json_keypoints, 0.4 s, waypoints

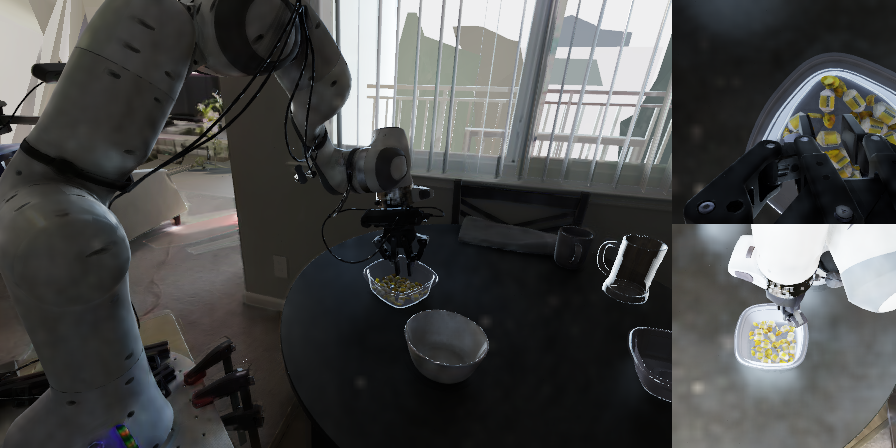R 638 75 97, 5 -22 -98, -54 82 -21, 24. Camera 52 -502 585, 51 76 -41, 83 -55 0
{"arm": {"points": [632.5, 100.5, 213.6, 649.8, 56.7, 101.0, 626.3, 92.5, 92.0]}}

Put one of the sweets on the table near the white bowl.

{"arm": {"points": [637.0, 102.6, 136.8, 652.7, 57.2, 24.6, 631.3, 94.1, 15.2]}}
